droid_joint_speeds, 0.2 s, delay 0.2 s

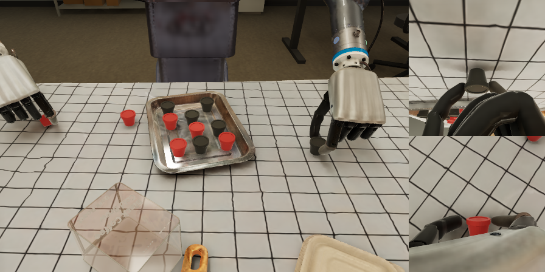R joints 36 -84 -14 -45 -109 64 42, 359 -285 16, -28 44 -86, 84 54 0, 38, tips 0 94 120, -10 128 143, -23 81 103, -33 82 79, -50 83 72. L joints -45 -86 -7 -78 41 46 25, 452 244 24, 2 -61 -79, 100 4 0, 29, tips 15 93 117, 37 118 140, 35 78 87, 45 82 71, 57 85 57. Camera 863 31 362, -79 1 -62, 0 100 1

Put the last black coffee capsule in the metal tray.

[-0.17, 0.42, 0.50, -1.36, 0.82, -0.64, -2.15, 0.58, 0.000, 0.000, 0.000, 0.000, 0.000, 0.000, 0.000, 0.000, 0.000, 0.000, 0.000, 0.000, 0.000, 0.000, 0.000, -0.29, 0.15, 0.00, -0.42, -0.17, 0.05, 0.29, 0.90, 0.000, 0.000, 0.000, 0.000, 0.000, 0.000, 0.000, 0.000, 0.000, 0.000, 0.000, 0.000, 0.000, 0.000, 0.000]
